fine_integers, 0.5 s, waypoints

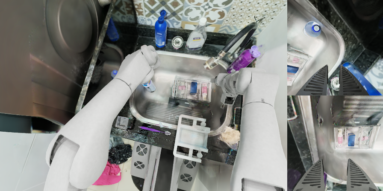R 694 -189 242, 37 -4 -93, -1 100 -5, 77. L 749 174 304, 52 -2 -85, 69 60 41, 35. Camera 354 65 1027, 23 16 -96, 22 -97 -11
69425,-18897,24209,-213,27618,-669,7669,74885,17356,30416,11797,23458,3136,3461

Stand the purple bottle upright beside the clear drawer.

69956,-22182,44900,588,25028,-840,7809,74885,17376,30427,11812,23443,3133,3560
